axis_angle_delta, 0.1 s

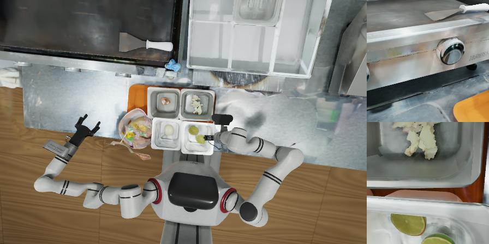R 182 -68 99, -28 24 -93, 4 -97 -26, 5. L 229 507 213, 75 -32 -58, -40 -92 0, 63. Camera 463 32 1169, -19 4 -98, 10 -99 -6

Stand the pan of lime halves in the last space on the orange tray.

right position: -0.3 0.4 0.1; rotation: 0.65 0.75 0.15 0.7; gripper: 0.0
left position: 0.0 0.0 0.0
